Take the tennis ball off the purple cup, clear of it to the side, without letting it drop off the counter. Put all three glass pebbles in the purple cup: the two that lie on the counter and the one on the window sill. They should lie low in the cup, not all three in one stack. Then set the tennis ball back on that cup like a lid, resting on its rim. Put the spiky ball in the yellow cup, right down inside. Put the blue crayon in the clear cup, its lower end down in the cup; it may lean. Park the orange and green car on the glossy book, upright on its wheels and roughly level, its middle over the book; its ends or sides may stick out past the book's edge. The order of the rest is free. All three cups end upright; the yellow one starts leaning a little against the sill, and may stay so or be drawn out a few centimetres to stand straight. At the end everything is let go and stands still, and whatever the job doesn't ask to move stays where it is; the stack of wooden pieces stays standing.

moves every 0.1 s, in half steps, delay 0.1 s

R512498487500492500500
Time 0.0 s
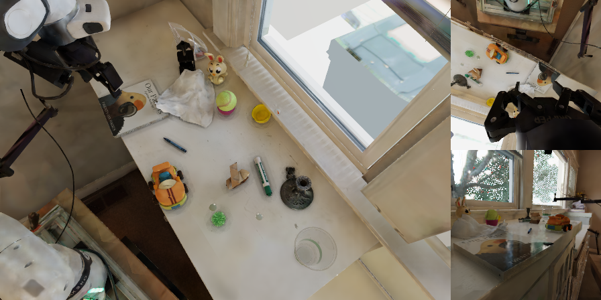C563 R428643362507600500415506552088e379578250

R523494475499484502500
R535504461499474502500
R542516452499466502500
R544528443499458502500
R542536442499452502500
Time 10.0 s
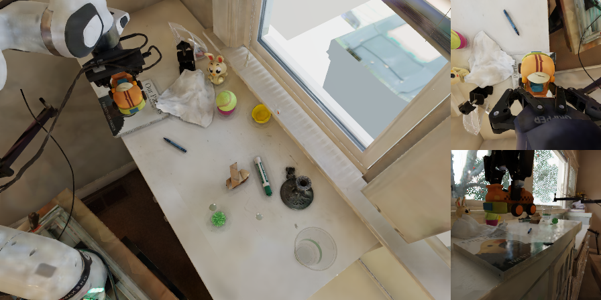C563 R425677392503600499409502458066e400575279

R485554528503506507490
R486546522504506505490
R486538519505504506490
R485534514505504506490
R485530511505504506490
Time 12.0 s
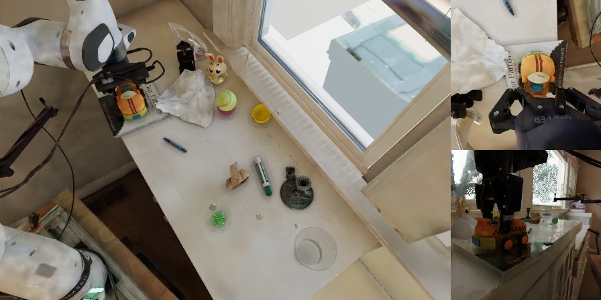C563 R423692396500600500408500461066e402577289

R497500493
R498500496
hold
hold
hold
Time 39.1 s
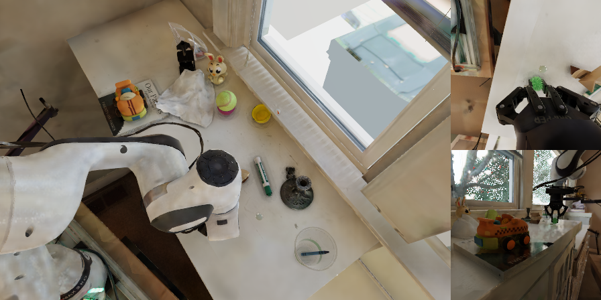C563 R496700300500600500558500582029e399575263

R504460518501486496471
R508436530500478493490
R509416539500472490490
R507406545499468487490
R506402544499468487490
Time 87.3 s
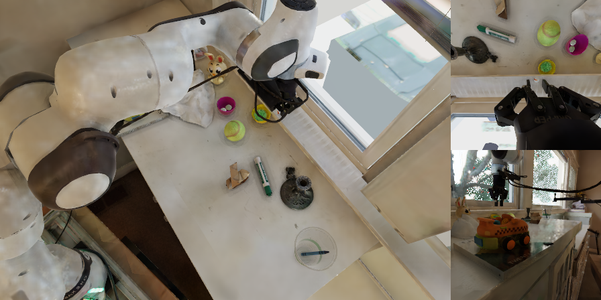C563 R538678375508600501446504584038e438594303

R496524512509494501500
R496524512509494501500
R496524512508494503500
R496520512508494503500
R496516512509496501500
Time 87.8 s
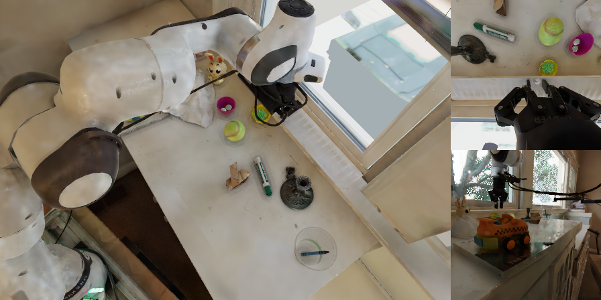C563 R538682375508600500445504584038e438594303

R496510512509496501500
R496508512509496501500
R495506511509496501500
R495506511509496501500
R494504508508496503500
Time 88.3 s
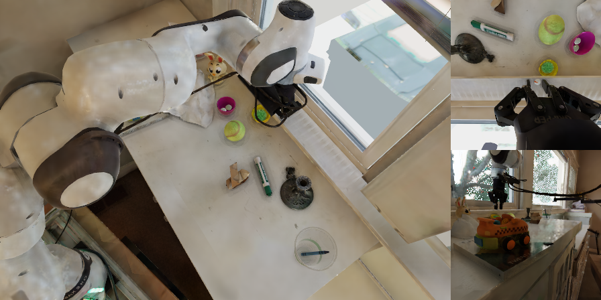C563 R538683377508600502445502583038e438595303

R495502504505496504500
hold
hold
hold
R497496500
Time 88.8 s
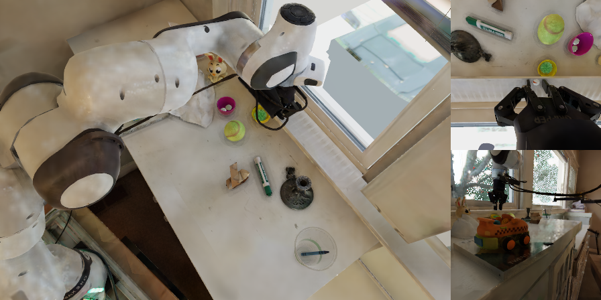C563 R538684377507600505443500582038e439595303

R497496500
hold
hold
hold
hold
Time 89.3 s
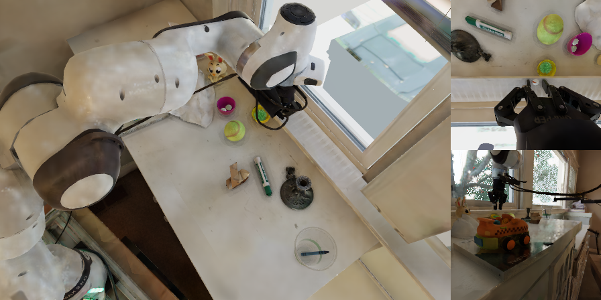C563 R538683377507600505443500582038e439595303

hold
hold
hold
R498502499498500499462
R498502499498500499462
R498502499498500499466
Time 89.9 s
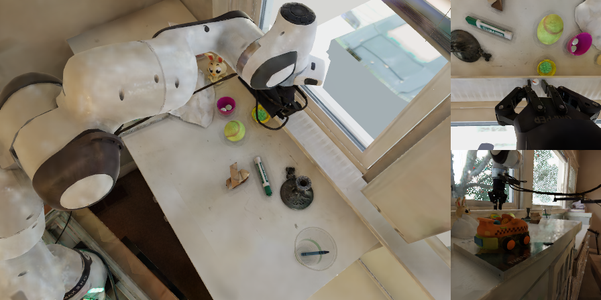C563 R537683377507600505443500582024e438594303

R498502499498500499476
R501500498498500499483
R501500498498500499483
R488486503498500499483
R473474507
R447474516496502502490
R423480518495502504490
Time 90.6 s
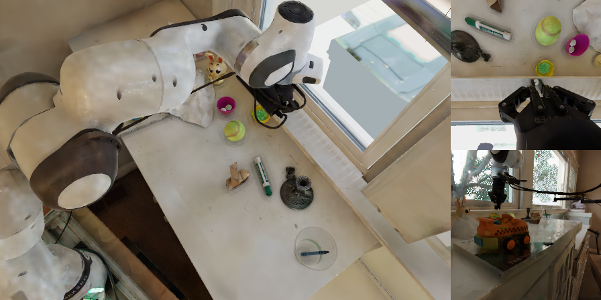C563 R535681379507600506442499582017e437593302

R407492519493504507490
R403502519493504507490
R402508516491504506490
R406512514492504504490
R407512512492504504490
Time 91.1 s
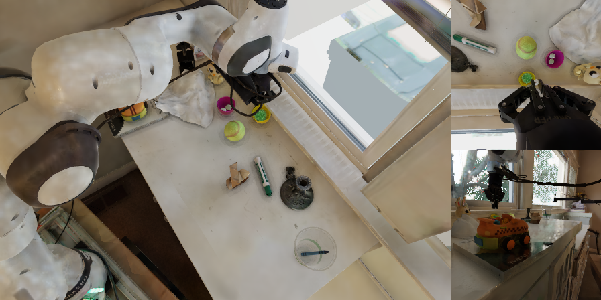C563 R517681385502600504442498581017e431589302

R413512511492504504490
R439506506492506501490
R450510504493506500490
R459512502494506498490
R463514503497504498490
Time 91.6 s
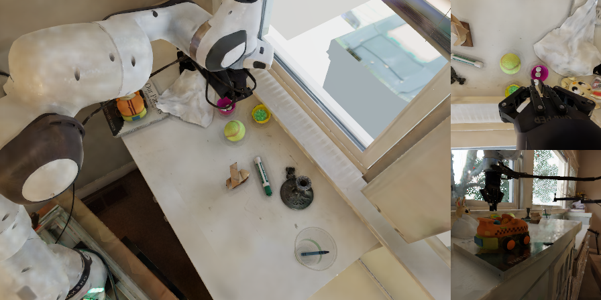C563 R503684388499600501442499581017e426587301

R475512504
R489514502498504496490
R500518500498506496490
R508520499499506494490
R512520501499504494490
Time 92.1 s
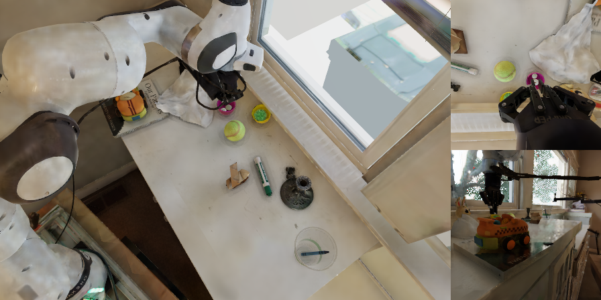C563 R498687388498600500442499581017e425586301

R513520502499504494490
R512520504499504494490
R514520505501504496490
R514518508501504496490
R514514508500504497490
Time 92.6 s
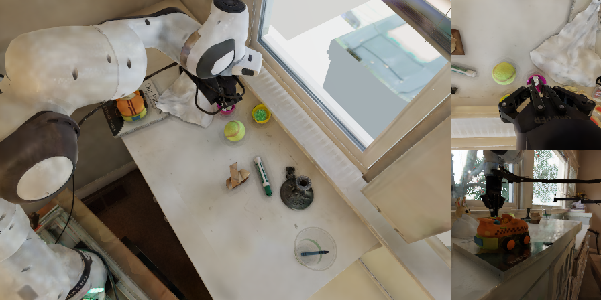C563 R498690387498600500442499581017e425586301

R514508508
R516506509
R516506509
R516506509
R516506509
R514504508
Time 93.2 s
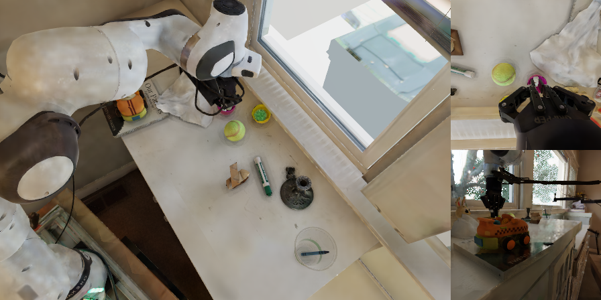C563 R498691387499600500443499582017e425586301

R513502507
R511500505
R508498503
hold
hold
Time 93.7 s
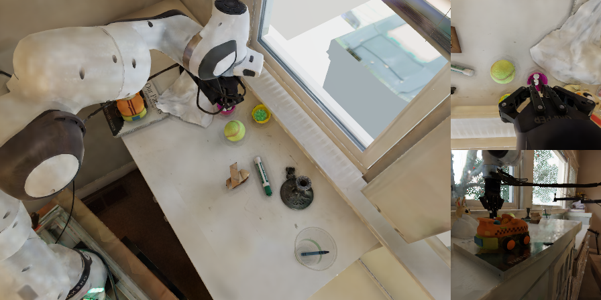C563 R500692389500600500443500582017e426587302

R498498496
R496498495
R495500496
R495500496
R495500496
R495500496
R495500496
R495500496498500499540
R495500496498500499540
R497500498500500500540
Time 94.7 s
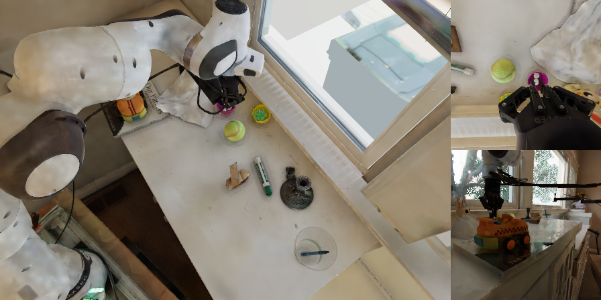C563 R501692389500600500443500582019e426587302

R496500499500500500540
R497482490500500500540
R500464483500500500540
R506450460500500500534
R514440439500500500524
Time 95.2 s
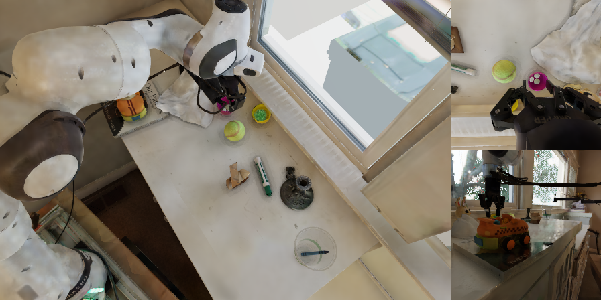C563 R501690387500600499444501583067e425586301

R519444422501500498515
R518454417503498500506
R513470428
R506480437502494501500
R502488450502494501500
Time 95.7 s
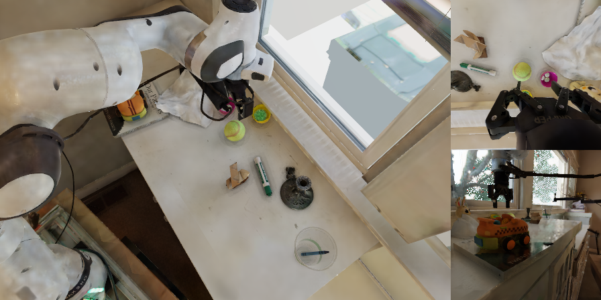C563 R505682375500600499446501584082e422583295

R500492458502492501500
R500494463502494501500
R501492468502494501500
R500492476503494500500
R500498480503494500500
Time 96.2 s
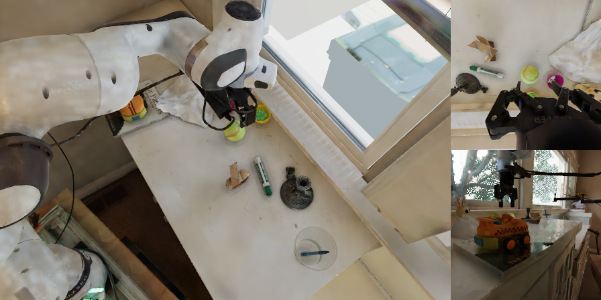C563 R506681369500600498446501584082e421582292

R500504483503494500500
R501510486503494500500
R502512487503494500500
R504508491504494498500
R506502495504494498500
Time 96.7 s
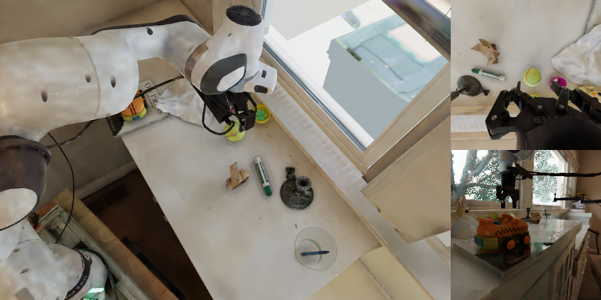C563 R505683367499600497446502584082e421581291

R507500497507494497500
R508498499507494497500
R508498499507494497500
R507498500507494497500
R504498501504494498500
hold
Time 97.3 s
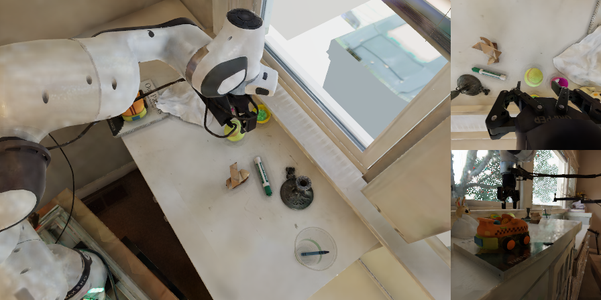C563 R506683366500600498444501583082e421581291

R496498502
R496498502
R498500503
R498500503
R498500503
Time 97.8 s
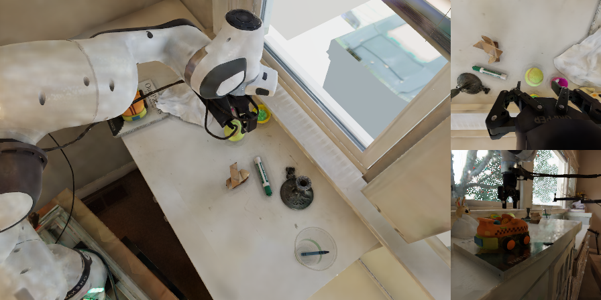C563 R506683366500600499443501582082e420581290

R498500503
R498500503
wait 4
R502522501
R500540503
R500540503
R502546504
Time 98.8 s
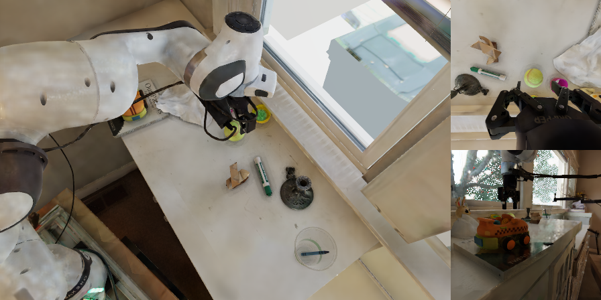C563 R505685366500600499443500582082e421581291

R504546505
R506544505
R506540505
R506534505
R505528506
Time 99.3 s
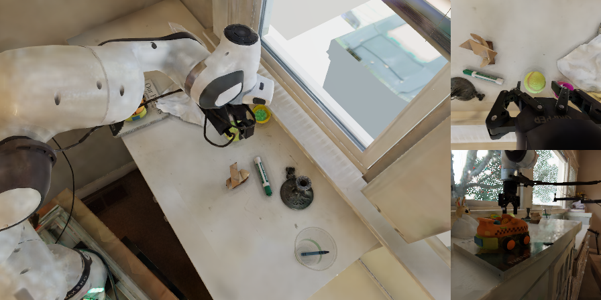C563 R505692366500600499443501582082e422582292

R505526506
R505526506
R505526506
R506522505
R506516505
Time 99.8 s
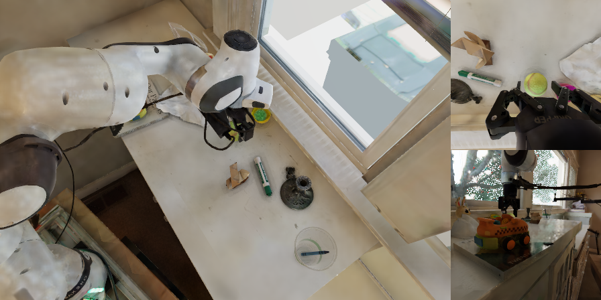C563 R505695366500600499443501582082e423582293

R506512505
R505510506
R505508506
R504508505
R504506505
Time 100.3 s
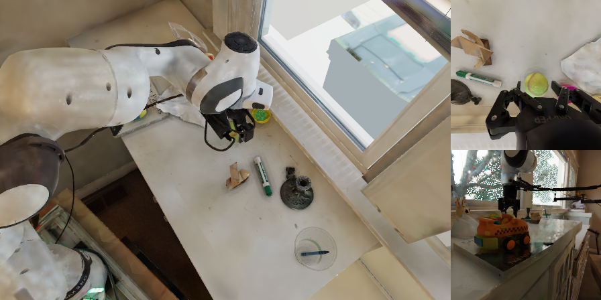C563 R505696366500600499443501582082e423583293

R505502504
R505500504
R503498502
R503496502
R503496502
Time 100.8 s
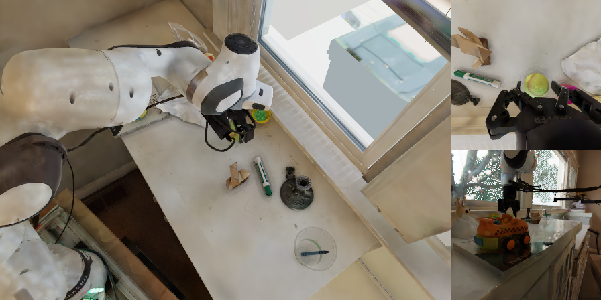C563 R506697367500600499443501582082e424583294

hold
hold
hold
hold
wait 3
R497500498500500500460
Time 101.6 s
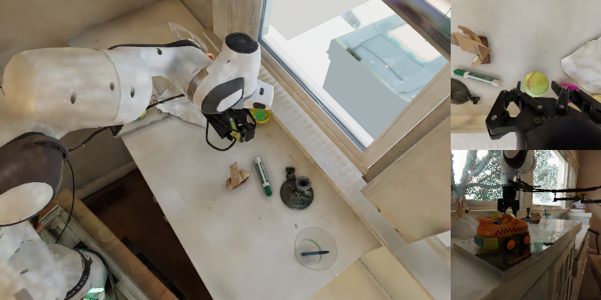C563 R506697367500600499443501582082e424583294

R497500498500500500460
R497500498500500500460
R497500498500500500460
R497500498500500500460
R497500498500500500460
